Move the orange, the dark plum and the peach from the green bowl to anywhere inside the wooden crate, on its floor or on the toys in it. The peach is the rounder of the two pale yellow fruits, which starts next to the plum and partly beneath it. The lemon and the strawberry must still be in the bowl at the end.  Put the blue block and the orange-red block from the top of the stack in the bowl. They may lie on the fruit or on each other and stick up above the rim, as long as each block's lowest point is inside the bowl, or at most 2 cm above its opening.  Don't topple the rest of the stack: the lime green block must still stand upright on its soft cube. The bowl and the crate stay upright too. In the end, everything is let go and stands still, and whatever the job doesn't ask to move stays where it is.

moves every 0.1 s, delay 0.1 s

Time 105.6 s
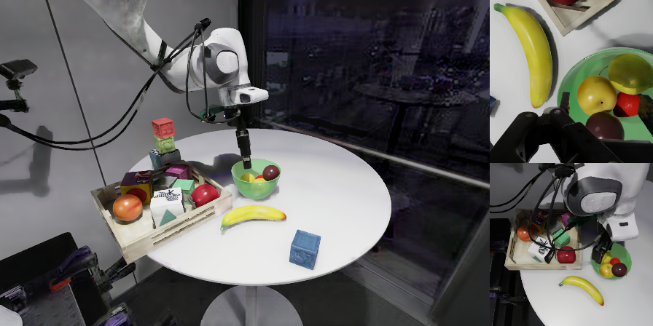C528 R500588408514598483496517598066e415473340

R532497512496510493500
R528497510496509493500
R523497508497507494500
R520497507497506494500
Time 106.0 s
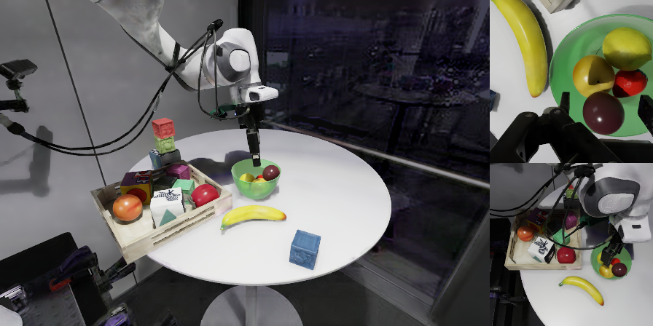C528 R507588411514597481504519598066e419478343

R518496506497506494500
R517496505497506494500
R516496505497505494500
R516496505497505494500
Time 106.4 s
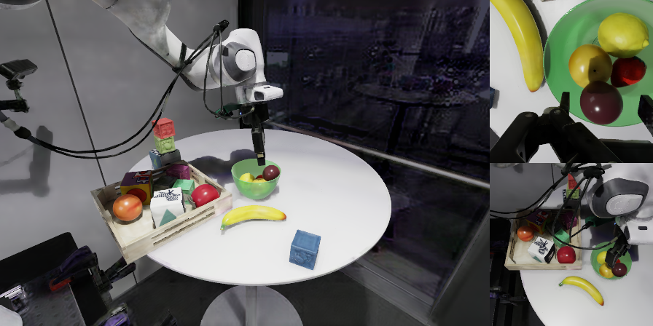C528 R511588412514597480509519598066e421480345

R514496505497505495500
R511496504497504495500
R509497503497503495500
R507497502497502495500
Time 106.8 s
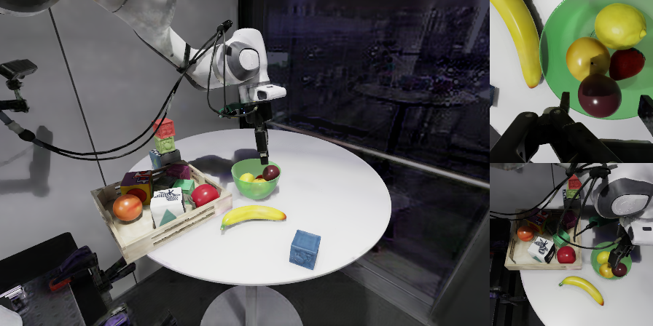C528 R513588413514597480511519598066e423482346

R506497502497502495500
R506496501497502495500
R505496502497502496500
R504498501498501497500
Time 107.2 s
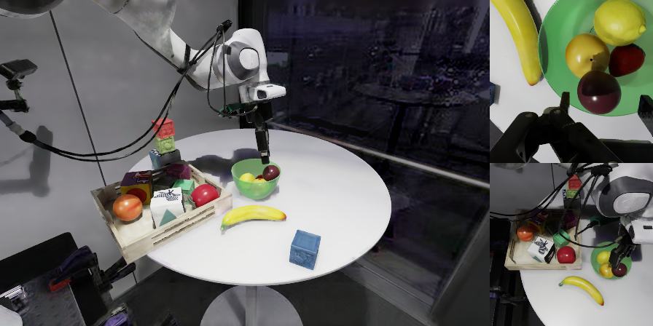C528 R514587413516596478513520597066e422483347

R503499500
R502500499
R501501498
hold
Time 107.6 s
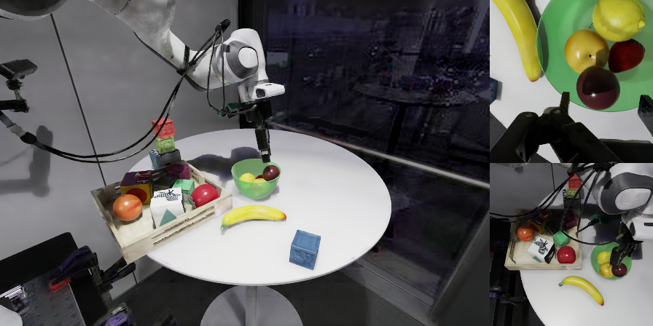C528 R514587413518595476514521597066e422483348

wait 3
R502510498
R504518497
R506524496
R507525497
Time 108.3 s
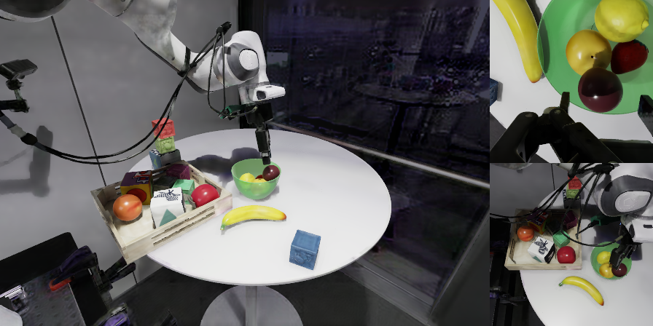C528 R515589412518595476514522596066e423484349

R507522497
R505515498
R504511498
R503508498
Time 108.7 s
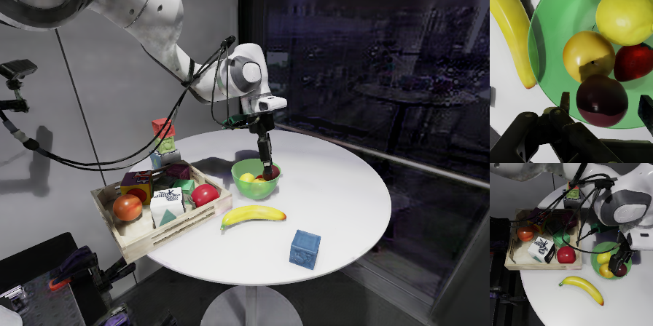C528 R516595411518595475514523596066e425486350

R503508498
R502510497
R502511497
R501509497
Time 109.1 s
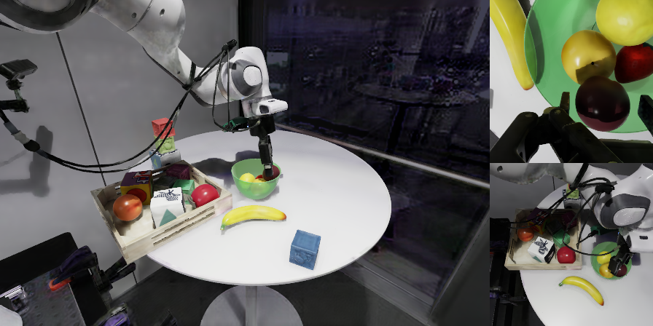C528 R517597411518595475514523596066e425487350

R501506497
R500503498
R500502498
R500501498
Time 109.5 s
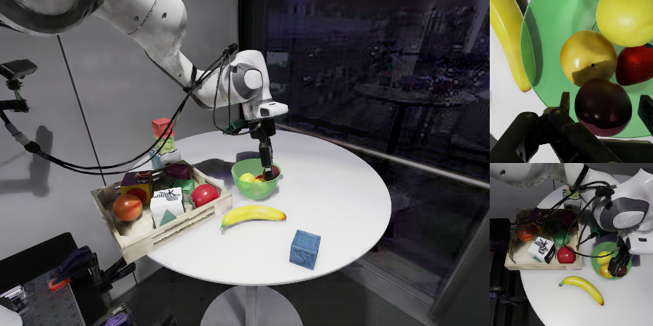C528 R517599411518595475514523596066e426488350

R500501498
R499501498
R498500498
R497499498
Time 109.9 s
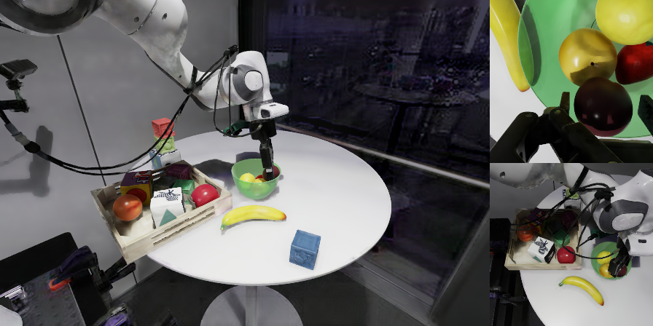C528 R518600411518595476514522597066e426488350

R497498499
R497497499
R497496499
R497496500
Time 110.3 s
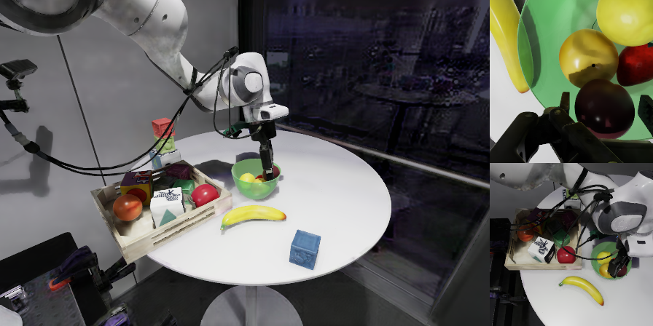C528 R518600410518595476514521597066e426488350

R498497500
R499498500
R499500499
hold
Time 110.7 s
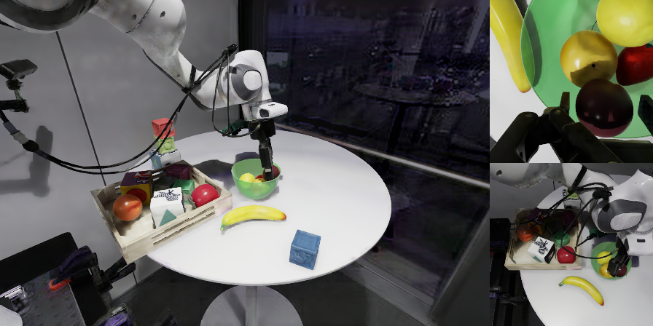C528 R517599411519595477514521597066e425487350

hold
hold
hold
R501500501500501500468
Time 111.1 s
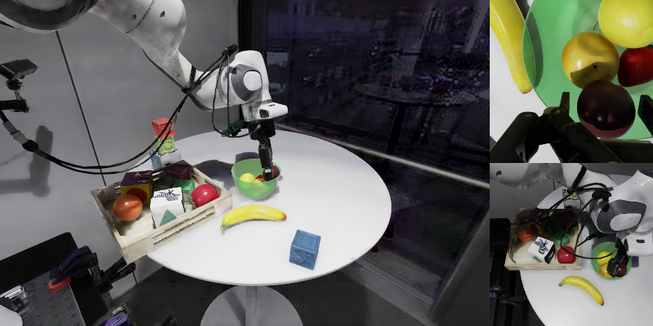C528 R517599410518595477514521597066e425487349

R501500501500501500468
R501500500500501500469
R501500501500500500482
R501500501500500500482
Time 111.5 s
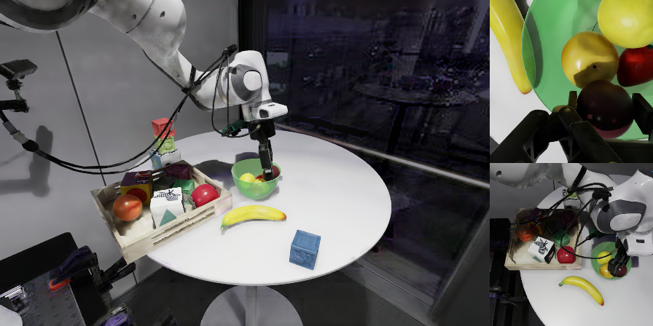C528 R517599410518595477514521597052e425487349

R501500500500500500482
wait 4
R497493501
R493486501
R489474503
R485465504
R486460503
R487459501
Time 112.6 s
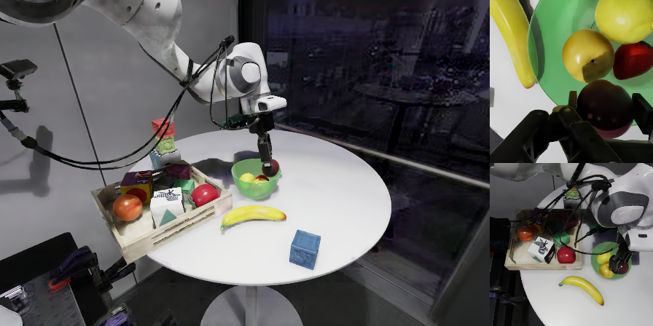C528 R516593411519595477514520597052e424484348

R490472500
R492486499
R492497500
R493503500
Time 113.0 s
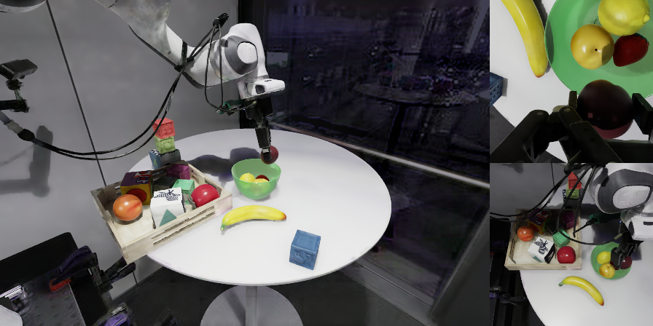C528 R515584412520595477515520597052e421481346

R493504500
R493503500
R494502501
R495501501
